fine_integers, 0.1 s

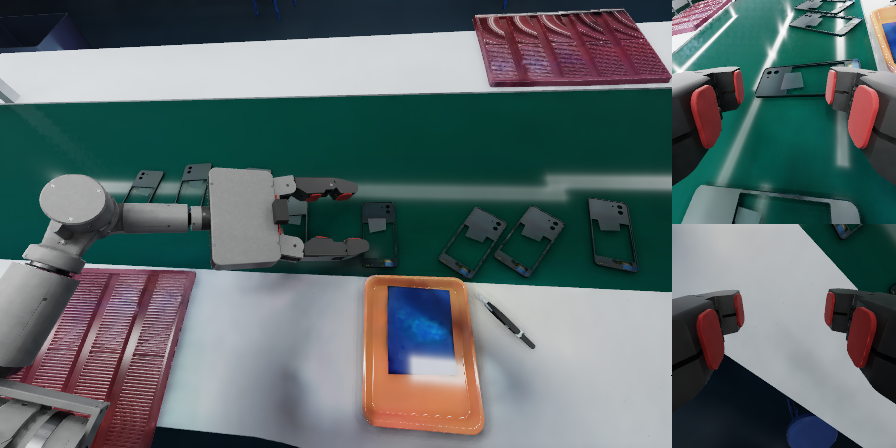R 347 -370 125, 12 6 -99, 66 -75 4, 106. L 586 160 39, 30 -83 -47, -95 -19 -27, 106. Camera 250 113 615, 48 13 -87, 9 -99 -10
34703,-37011,12510,-29230,-10960,-2121,10600,58595,16046,3879,17017,-16422,12668,10600

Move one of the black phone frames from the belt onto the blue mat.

37978,-31079,10068,-29077,-10314,-3857,10600,58335,14412,3937,17100,-16385,12550,10600
